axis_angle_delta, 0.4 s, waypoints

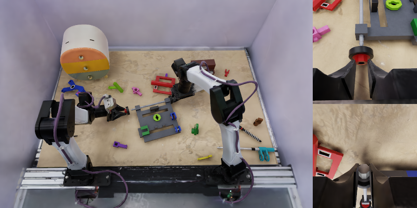R 389 -94 35, 7 0 -100, -96 -27 -7, 18. L 313 170 41, 28 -93 -25, -96 -28 -6, 21. Camera -162 13 966, 49 -1 -87, -1 -100 0

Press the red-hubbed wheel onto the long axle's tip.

right position: 0.0 0.0 0.0; gripper: 0.0
left position: 0.2 -0.9 0.0; rotation: -0.33 -0.68 -0.66 1.7; gripper: 0.0
